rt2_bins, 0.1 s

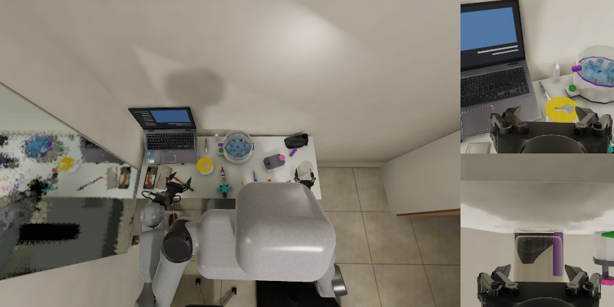R 400 -401 62, 99 0 -12, 0 100 0, 89. L 300 322 250, 79 -23 -56, -28 -96 0, 89. Camera 29 41 1296, 36 2 -93, 2 -100 -2

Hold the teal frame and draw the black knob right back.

0 116 128 131 128 128 128 3 128 128 128 128 128 128 0
